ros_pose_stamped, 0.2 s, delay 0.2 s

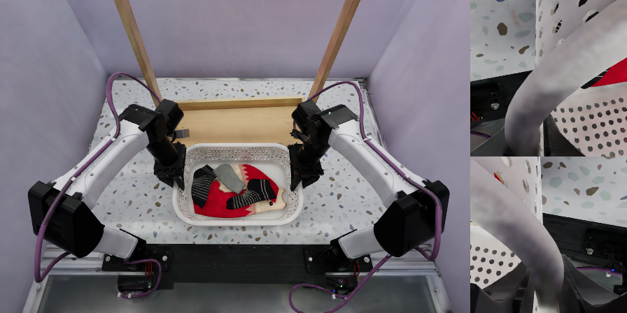R 182 -167 158, -9 20 -98, 3 -98 -20, 13. L 182 169 159, -8 -22 -97, -2 -98 22, 14. Camera -112 11 859, 48 0 -88, 0 -100 0
right_pose: {position: {x: 0.1820, y: -0.1671, z: 0.1582}, orientation: {x: -0.994, y: -0.018, z: 0.045, w: 0.101}}
right_gripper: {position: 0.0135}
left_pose: {position: {x: 0.1821, y: 0.1692, z: 0.1592}, orientation: {x: 0.993, y: -0.012, z: -0.039, w: 0.110}}
left_gripper: {position: 0.0136}

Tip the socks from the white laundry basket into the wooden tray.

right_pose: {position: {x: 0.2011, y: -0.1703, z: 0.1802}, orientation: {x: -0.995, y: -0.032, z: -0.013, w: 0.097}}
right_gripper: {position: 0.0000}
left_pose: {position: {x: 0.1985, y: 0.1699, z: 0.1813}, orientation: {x: 0.995, y: -0.012, z: 0.019, w: 0.100}}
left_gripper: {position: 0.0000}
